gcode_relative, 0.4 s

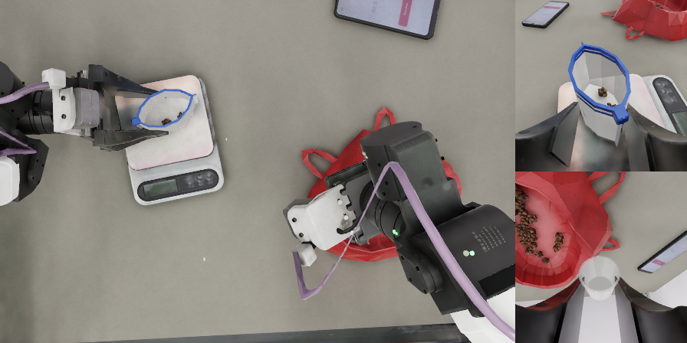R 321 -215 121, 24 5 -97, 87 43 24, 34. L 397 86 57, 6 -100 -3, -100 -6 0, 49. Camera 302 0 706, 2 -9 -100, 2 -100 9

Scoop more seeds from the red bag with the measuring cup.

T1 G91 G1 X-14.3 Y-38.6 Z-7.2 A0.8 B7.4 C-3.3 S24.3
T2 G91 G1 X0.0 Y0.0 Z0.0 A0.0 B0.0 C0.0 S44.5
